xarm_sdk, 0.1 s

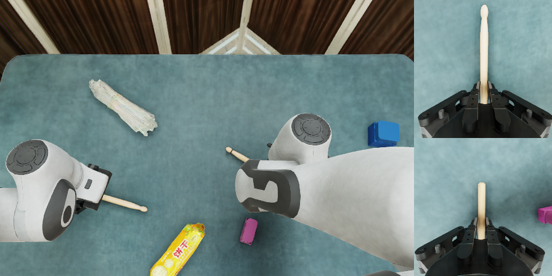R 431 -244 31, 0 0 -100, -84 55 0, 14. L 376 254 28, 0 0 -100, -96 27 1, 14. Camera 219 -57 843, 37 0 -93, 0 -100 0
right.set_servo_cartesian([431.1, -243.5, 30.7, -179.8, 0.0, -123.0])
right.set_gripper_position(144)
left.set_servo_cartesian([376.3, 254.4, 28.0, 179.7, 0.2, -105.8])
left.set_gripper_position(142)

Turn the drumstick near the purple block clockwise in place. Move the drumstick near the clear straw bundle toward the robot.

right.set_servo_cartesian([432.0, -244.4, 22.9, -179.7, 0.1, -123.1])
right.set_gripper_position(2)
left.set_servo_cartesian([378.3, 255.1, 21.6, 179.9, 0.2, -105.9])
left.set_gripper_position(0)
